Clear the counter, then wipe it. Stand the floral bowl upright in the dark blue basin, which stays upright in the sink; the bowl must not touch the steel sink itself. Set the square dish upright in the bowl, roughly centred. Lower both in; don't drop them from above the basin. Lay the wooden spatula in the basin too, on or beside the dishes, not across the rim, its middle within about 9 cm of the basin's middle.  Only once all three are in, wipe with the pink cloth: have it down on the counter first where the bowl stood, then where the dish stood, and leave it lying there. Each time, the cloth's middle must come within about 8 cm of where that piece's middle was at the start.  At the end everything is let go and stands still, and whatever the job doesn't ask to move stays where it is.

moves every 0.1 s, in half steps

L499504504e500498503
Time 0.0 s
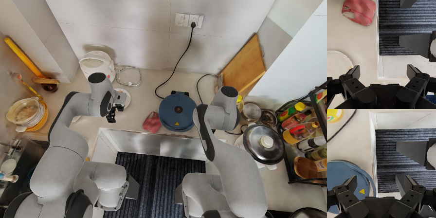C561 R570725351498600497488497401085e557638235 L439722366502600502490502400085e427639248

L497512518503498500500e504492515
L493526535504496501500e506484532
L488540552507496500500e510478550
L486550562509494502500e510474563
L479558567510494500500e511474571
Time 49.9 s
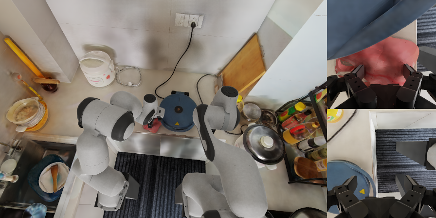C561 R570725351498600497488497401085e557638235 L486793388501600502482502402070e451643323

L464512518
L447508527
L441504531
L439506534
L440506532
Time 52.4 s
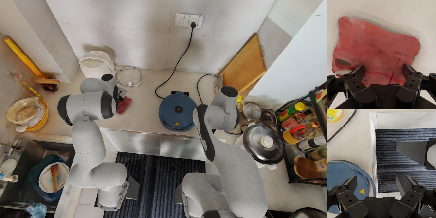C561 R570725351498600497488497401085e557638235 L419794425500600501482501402070e428652340

L487506508
L482506511
L481506508
L487506508
L488506506
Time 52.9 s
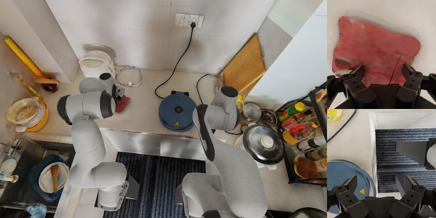C561 R570725351498600497488497401085e557638235 L416794427500600501482501402070e427653341

L485506506
L486506505
L493506502
L500506500
L501506498
L501506498
L501506498
L501504498
L500504500
L500504500
L500504500
L501504498
L501504498
L501504498
L500504500
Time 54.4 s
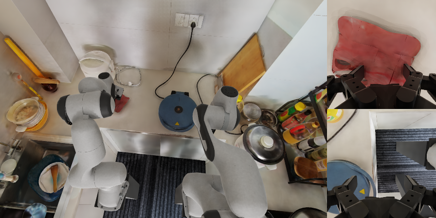C561 R570725351498600497488497401085e557638235 L414794428500600501482501402070e426654341

L475504493
L450504487
L427504480
L430502480
L439500481
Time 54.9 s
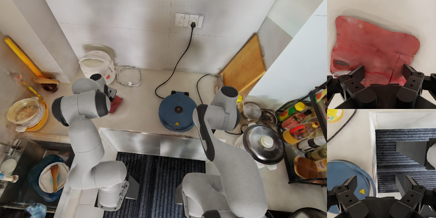C561 R570725351498600497488497401085e557638235 L400794425500600501482501402070e421654341

L441500482
L436500482
L436502482
L436502482
L436502484
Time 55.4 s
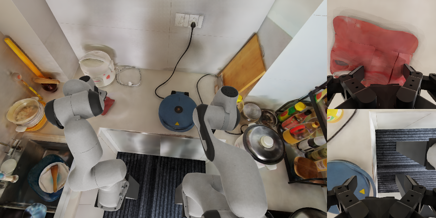C561 R570725351498600497488497401085e557638235 L384794420500600501482501402070e415654339

L435502486
L435500486
L436500484
L436500484
L436502484
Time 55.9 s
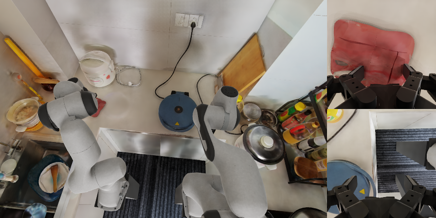C561 R570725351498600497488497401085e557638235 L367794416500600501482501402070e408655338

L436502484
L436500484
L436500484
L435500486
L435502486
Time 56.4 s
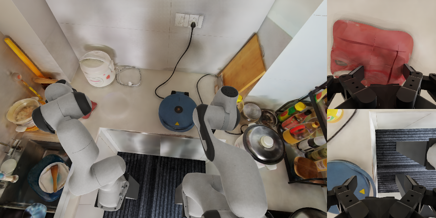C561 R570725351498600497488497401085e557638235 L351794412500600501482501402070e402657338

L444502488
L453500489
L463500492
L468500493
L481486495
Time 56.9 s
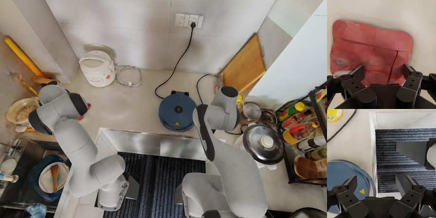C561 R570725351498600497488497401085e557638235 L339794409500600501482501402070e398659337

L491472498
L498446499
L502428497
L508406486499502502506
L514396478499502502506
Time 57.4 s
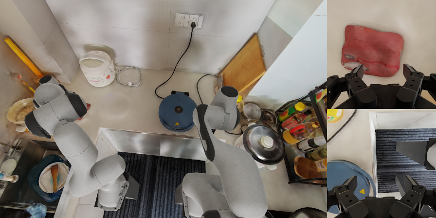C561 R570725351498600497488497401085e557638235 L339778408500600501481501402074e401652330

L521392469500500500512
L525398464500498500509
L515444476499500502506
L506484492
L497510500
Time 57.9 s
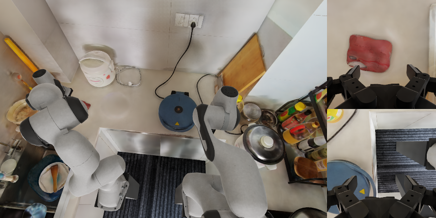C561 R570725351498600497488497401085e557638235 L343762403500600501480501402085e408643320

L496502502
L497492500
L500494500
hold
hold
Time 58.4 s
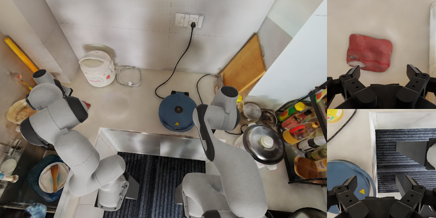C561 R570725351498600497488497401085e557638235 L343762403500600501481501402085e407643321

hold
hold
hold
hold
hold
